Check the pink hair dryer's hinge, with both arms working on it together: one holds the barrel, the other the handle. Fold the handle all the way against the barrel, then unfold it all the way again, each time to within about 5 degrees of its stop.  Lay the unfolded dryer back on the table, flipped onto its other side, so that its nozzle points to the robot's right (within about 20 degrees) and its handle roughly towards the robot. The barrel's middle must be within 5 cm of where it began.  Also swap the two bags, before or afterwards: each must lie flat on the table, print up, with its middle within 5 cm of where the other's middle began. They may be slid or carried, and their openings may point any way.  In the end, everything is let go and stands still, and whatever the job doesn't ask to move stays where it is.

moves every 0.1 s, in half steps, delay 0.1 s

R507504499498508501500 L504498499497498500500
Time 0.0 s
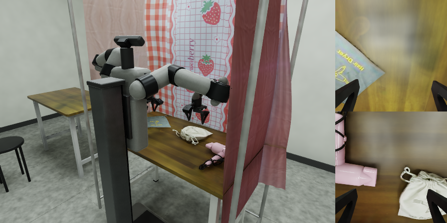C520 R539617521501600496424504565090e547549440 L468625583497600500438498422089e393537578

R512508498497516503500 L513494502496498495500
R519514495494524505500 L518492503493496495500
R522518492492528506500 L521494500492496494500
R522518492491524505500e500484506 L518496503492496494500e510488502
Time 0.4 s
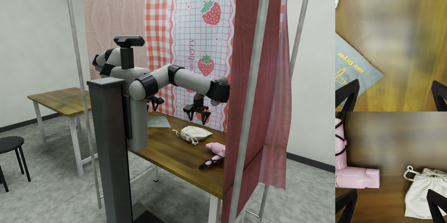C520 R542618521498600494432503574090e547549440 L469624583499600496440496420089e393537578

R519518492491524505500e500482506 L520496499492498494500e513484502
R527508504496528501500 L526488507495498494500
R524506506498524501500 L531486508496498493500
R514514498497524505500 L525490505494496492500
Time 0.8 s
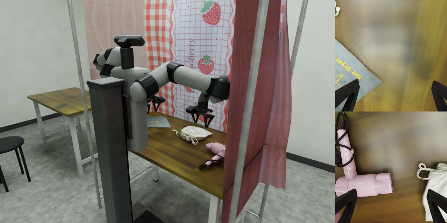C520 R547621519494599488447507584090e547547441 L472624582502599489442492419089e395536578

R517518496492528506500 L523492502491496492500
R517518496494524505500 L521494503494498492500
R516518494494524505500e501496507 L521496503495496494500e510492502
R517520496494528508500e501496507 L523494502492496494500e513492502
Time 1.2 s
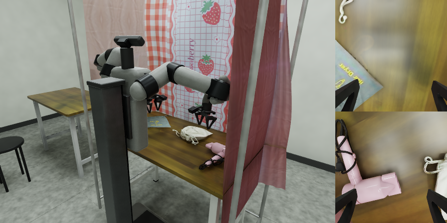C520 R551624518489598486462509592090e547548441 L475623581506598483444489418089e395536579

R523512502495524504500 L525488508495498494500
R522508505497524503500 L528486508495498491500
R518514500494526505500 L527490501491496492500
R520516496494524505500 L523492502492496494500
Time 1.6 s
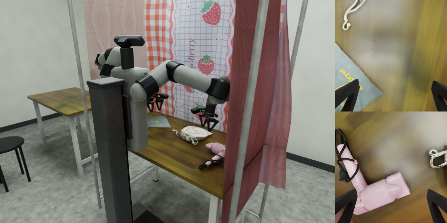C520 R555626518483597485479512597090e547548442 L479621582511597478446487417089e396536579

R517516496494524505500 L521494500493496495500
R519516497494528505500 L523494499492496494500
R519516495494524505500e502498509 L523494502492498494500
R517516496494524505500e502498512 L520494502492498494500
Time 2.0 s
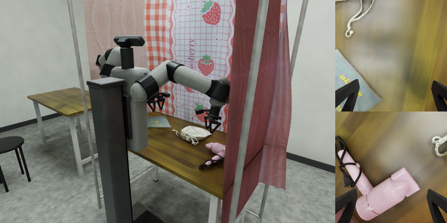C520 R559629517477596484496516599090e548550443 L482620581514595473448484416089e397537580

R523512502495528504500 L523492499491496492500
R521508506497524503500 L523492499492496494500
R520514502495524504500 L521494500492496494500
R521514500494528505500 L524492501491496492500
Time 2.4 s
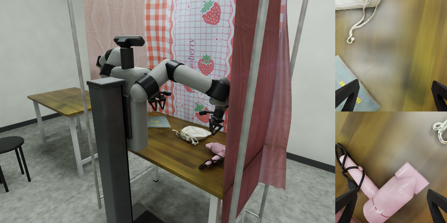C520 R563632516471594484513520597090e548550445 L485619581518593468450480416089e398539581

R521514498494524505500 L523494502492498494500
R520514499494524505500 L523494502492498494500
R520516499494528505500e503500516 L524492498491496492500
R519514497495524504500e502496514 L523492499492496494500
